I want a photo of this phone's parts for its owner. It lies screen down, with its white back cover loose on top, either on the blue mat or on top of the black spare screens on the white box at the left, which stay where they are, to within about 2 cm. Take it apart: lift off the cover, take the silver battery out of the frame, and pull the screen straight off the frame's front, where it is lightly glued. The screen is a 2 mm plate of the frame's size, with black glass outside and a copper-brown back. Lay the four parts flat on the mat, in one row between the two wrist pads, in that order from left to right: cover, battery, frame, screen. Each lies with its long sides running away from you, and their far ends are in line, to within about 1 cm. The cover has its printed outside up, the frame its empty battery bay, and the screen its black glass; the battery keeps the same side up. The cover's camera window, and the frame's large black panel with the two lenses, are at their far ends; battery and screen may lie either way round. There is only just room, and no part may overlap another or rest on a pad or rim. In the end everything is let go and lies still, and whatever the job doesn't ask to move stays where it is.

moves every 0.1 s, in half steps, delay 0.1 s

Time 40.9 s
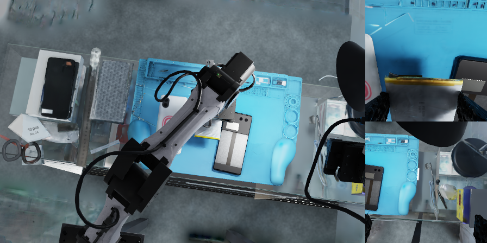C579 R582707279503587549600501492094 L516770305502600500599498488063

L481532519
L486534514
L488538514
L486542512
L486548512496502501500
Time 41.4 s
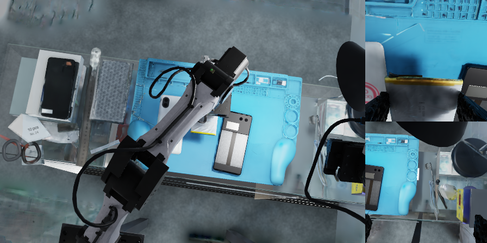C579 R582707279503587549600501492094 L514770308502600501599498489063

L485548508494502503500
L488546504494502503500
L490546502492502503500
L490546502492502503500
L490546502492502503500
L490544502494502503500
L490544500492502503500
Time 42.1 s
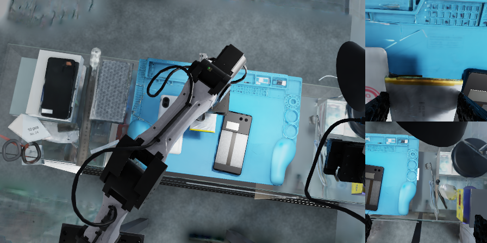C579 R582707279503587549600501492094 L513771310503600502599497489063

L493538497492502503500
L498524498
L500508498
hold
L502496498
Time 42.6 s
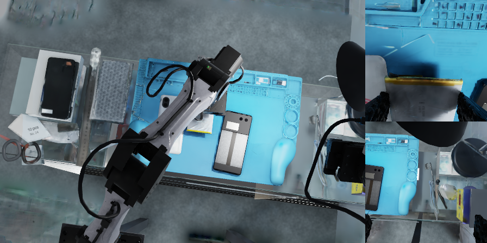C579 R582707279503587549600501492094 L512777310501600499599499489063

L502496498
L502496498
L500496500
L500496500
L500496500
L500496500
L500496500
L500496500
L498502500
L496508503
L494514503
L495518505
L497520505
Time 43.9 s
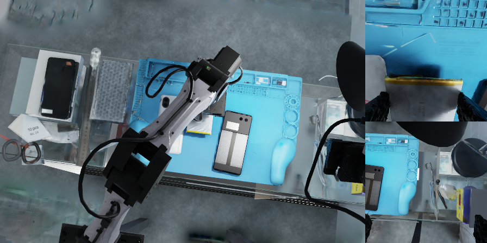C579 R582707279503587549600501492094 L511778309501600498599499489063

L499520506
L501520506
L501520506
L501518504
L500516502
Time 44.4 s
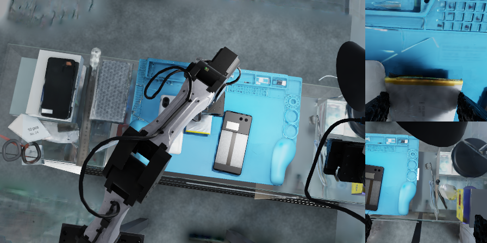C579 R582707279503587549600501492094 L511780310502600499599498489063

L500514502
L500512500
L500512500
L498512500
L498512500
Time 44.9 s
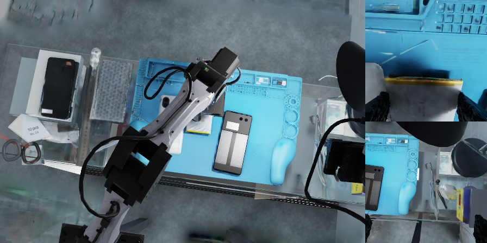C579 R582707279503587549600501492094 L511780310502600499599498489063

L498510498
L498506498
hold
hold
hold
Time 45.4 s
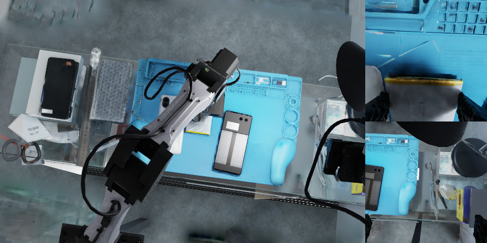C579 R582707279503587549600501492094 L511782310502600499599498489063

L500498502502500502514
L500498502502500502508
hold
hold
hold
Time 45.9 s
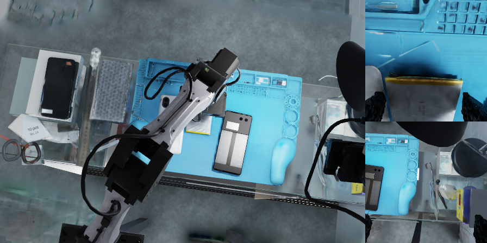C579 R582707279503587549600501492094 L511782310502600499599498489072

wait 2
L502492500
L502486500
L509464491510502498500
L515442481518504497500
L529430463526506496515
L548414454535506492515
L556410459541504488508
L560430458541500488500
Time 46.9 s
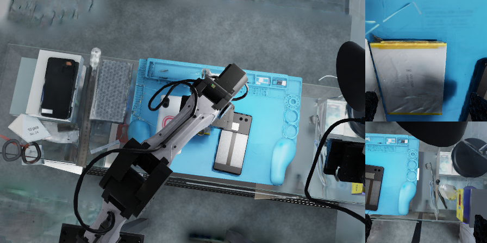C579 R582707279503587549600501492094 L514777301501600505598500482086

L556448459541498488500
L552462459537496488500
L544462473533494489500
L541462488532494487500
L536464494532492485500
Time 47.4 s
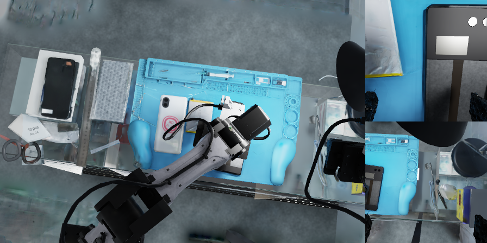C579 R582707279503587549600501492094 L523775288503598520597502476086

L529466493530494485500
L530466495526494486500
L530462499524494486500
L527462504524494486500
L519462503520494487500
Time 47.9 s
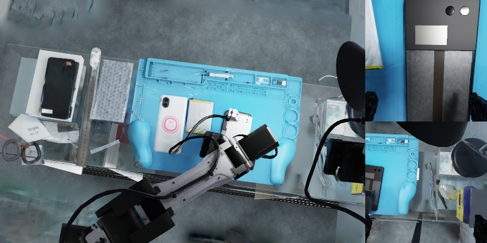C579 R582707279503587549600501492094 L527777284505595529597503476086

L517466503520496487500
L517466505520496487500
L519466503520496487500
L519464505518496487500
L516460510516496487500
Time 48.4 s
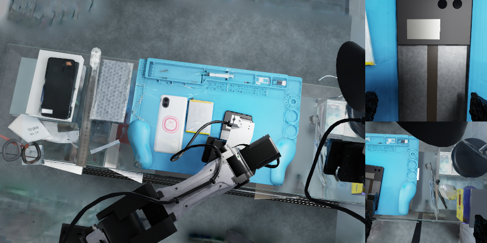C579 R582707279503587549600501492094 L529779282505594534597503475086

L512458512514494488500
L510458513512494488500
L510460511510494488500
L510460511510496488500
L509464509511496490500
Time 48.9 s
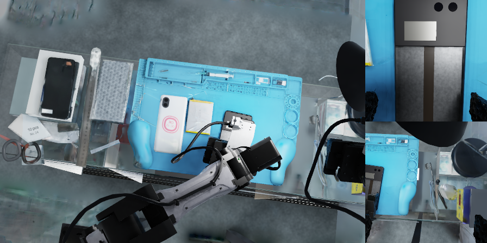C579 R582707279503587549600501492094 L530777283507593537597502476086

L507478505507498493500
L502494502
L498504500
L498504500
hold
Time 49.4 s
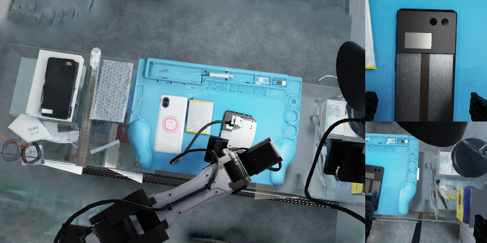C579 R582707279503587549600501492094 L531774284510591541597499477086

hold
L500514502
L502524502
L502534502
L502538502
L502540502
L500544502
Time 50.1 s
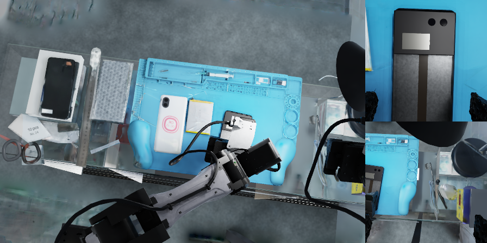C579 R582707279503587549600501492094 L531775284512590542597497477086

L498548500497500507500
L496550499495500507500
L496550499495500507500
L496544499497500507500
L496540499497500507500
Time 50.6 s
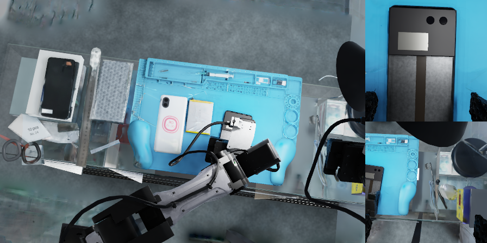C579 R582707279503587549600501492094 L532778284513590542597497477086

L496534499497500507500
L496532499495500507500
L494532499495500507500
L493532497495500509500
L495526497497500507500
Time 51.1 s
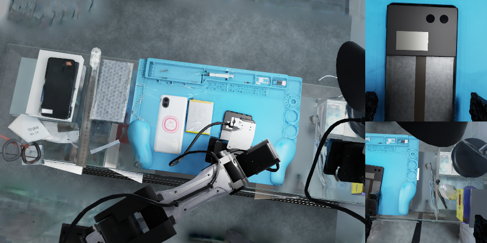C579 R582707279503587549600501492094 L532780284512590542597497477086

L498514498
hold
hold
hold
L500500500500500500478
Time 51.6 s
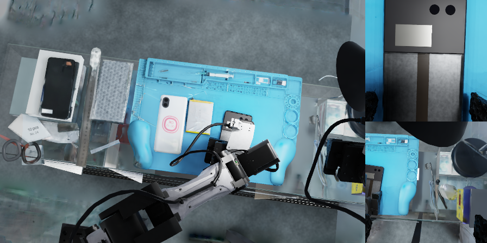C579 R582707279503587549600501492094 L531783284510591540597499477086

L500500500500500500478
L500500500500500500488
L500500500500500500491
L500500500500500500491
L500500500500500500491
L500492500
L500486500
L500470500497500496490
L500454498497500492490
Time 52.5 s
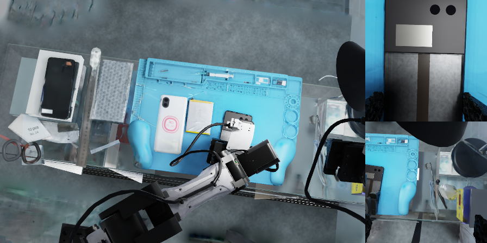C579 R582707279503587549600501492094 L531783284510591541597499477074

R491504497501500506493 L499444494493502481490
R483510495500498510493 L500432488491504467490
R461524486500496524500 L496426484487506455490
R442534479500496536500 L500426484487506445490
R425536471501496546500 L512428486487508439490
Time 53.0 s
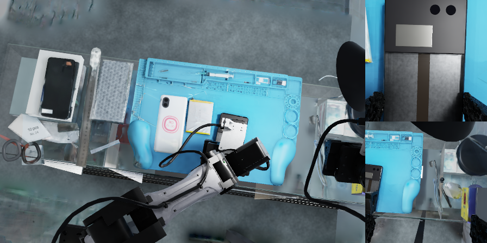C579 R579711278497588547600506493088 L527778282518592536597489479074

R417530472506496552500 L520428485488512435490
R413526475507496556500 L526422484489514431490
R414524481507496558500 L528414484491514429490
R415520487507496560500 L530408483491516429490
R415518489507496560500 L530402485493516426490
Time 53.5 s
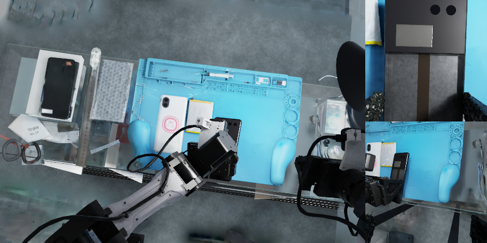C579 R565720271470585544593535495088 L523773279544586527590459483074

R416514491509498559500 L528398484493516426490
R416510491509498559500 L524396482493516426490
R416506495510496561500 L521390481492516424490
R417504499508494562500 L517386479492516424490
R415502503508492562500 L513382478494516424490
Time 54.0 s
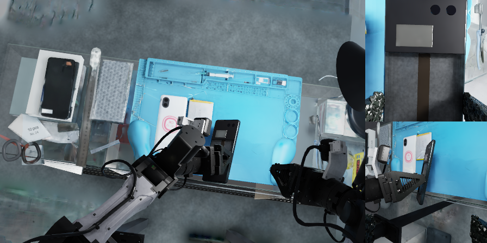C579 R552727268444571544577564494088 L521764277570569519572431489074

R416500505508492562500 L511378478496518424490
R420494506510494563500 L506376477496518424490
R425490510510494563500 L502372475498520423490
R429486513510494563500 L498370474500520425490
R432484517510492561500 L494368473502520425490
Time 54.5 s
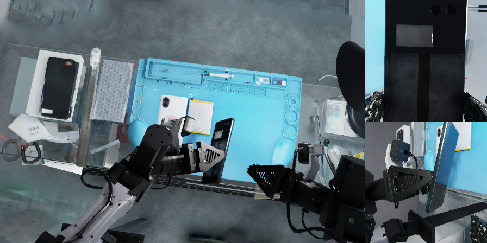C579 R538733268423548542551586494088 L518754275589543515544410500074

R452476514511494547500 L498382474509520440490
R458470517511492543500 L496386474512522446490
R462468516512492541500 L494390475514520449490
R459476510510490541500 L488398474515518453490
R470474505511492531500 L490416475515518465490
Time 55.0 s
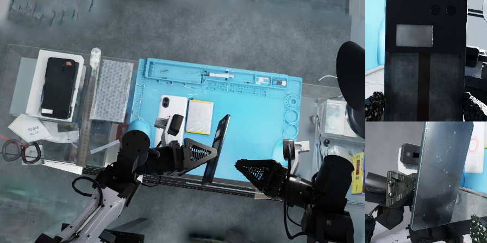C579 R529736271413526542526596493088 L515743275598517513516402507074

R475464506514492526500 L494426477516518471490
R477464506516492524500 L497438478517516477490
R474476500512492524500 L494448477515514479490
R474482502508492525500 L493458479514514484490
R478480503509492521500 L493462481514512486490
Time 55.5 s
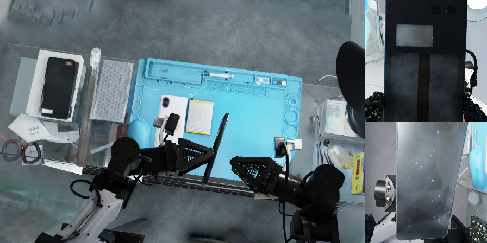C579 R525736272410512542511599495088 L514737274599505511504400507074

R480476501511492519500 L495464483514512488490
R482474499513494518500 L497470480515512490490
R483478495512494514500 L497474482515510492490
R489480492511494508500 L497476482515510494490
R493476493513496504500 L498476484513510494490
